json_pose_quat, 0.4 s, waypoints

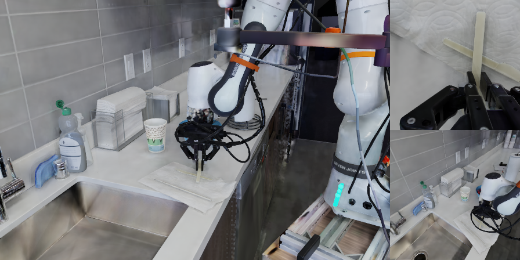R 429 162 25, 1 1 -100, 81 58 1, 14. Camera -224 912 555, 62 -69 -37, -75 -67 -1
{"arm": {"position": [0.429, 0.162, 0.025], "rotation": [0.001, 0.457, 0.890, 0.004], "gripper": 0.014}}

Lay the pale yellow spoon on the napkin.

{"arm": {"position": [0.424, 0.158, 0.051], "rotation": [0.000, 0.450, 0.893, -0.001], "gripper": 0.000}}
